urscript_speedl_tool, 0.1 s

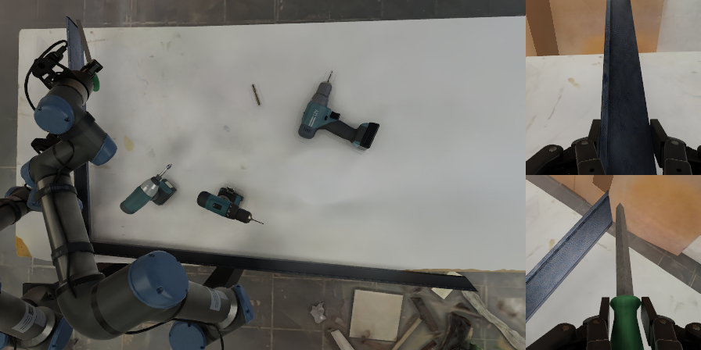R -578 943 314, -21 77 61, 83 -19 52, 29. L -706 1084 191, 7 44 90, 100 0 -8, 45. Camera 1199, -8 100 0, 100 8 0

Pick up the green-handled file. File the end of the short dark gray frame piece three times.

speedl(in_tool([-0.014, 0.013, -0.011, -0.01, -0.02, 0.02]), a=5) # right
rq_move(255) # right
speedl(in_tool([-0.030, -0.001, 0.023, 0.02, -0.07, 0.01]), a=5) # left
rq_move(240) # left
